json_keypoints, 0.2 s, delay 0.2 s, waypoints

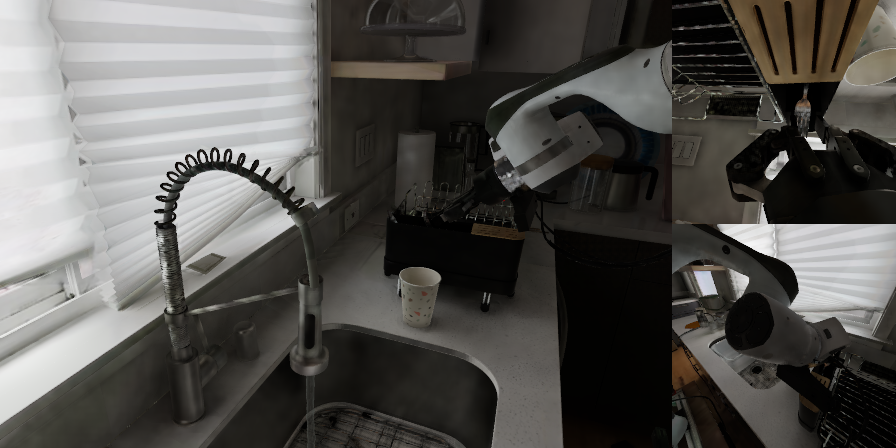R 521 -423 211, 75 -10 -65, 6 99 -8, 27. Camera 321 529 557, 41 -84 -36, -90 -44 0
{"arm": {"points": [430.5, -410.7, 288.8, 519.2, -446.0, 212.5, 522.2, -399.4, 208.8]}}

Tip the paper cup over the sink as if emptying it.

{"arm": {"points": [406.6, -384.0, 374.5, 483.1, -413.7, 284.1, 481.1, -368.5, 279.0]}}
